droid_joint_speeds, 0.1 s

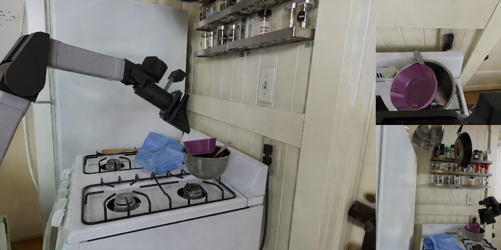R joints 10 114 106 -27 27 13, 546 23 228, 79 -33 -52, -34 -94 8, 45. Camera 83 -547 380, 63 75 -18, 77 -64 4

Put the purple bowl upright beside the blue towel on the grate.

[-0.09, 0.18, 0.22, -0.05, -0.09, -0.08, 0.38]
